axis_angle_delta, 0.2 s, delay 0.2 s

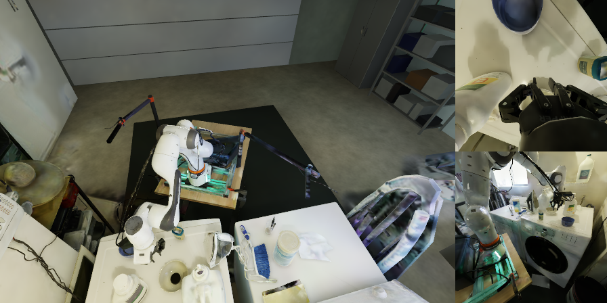R 650 17 87, -1 1 -100, -88 48 1, 38. Camera 948 446 1206, -69 -16 -71, -22 97 0

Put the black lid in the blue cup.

position: 4.5 9.8 -1.3; rotation: -0.07 -0.13 0.99 6.7; gripper: 6.2
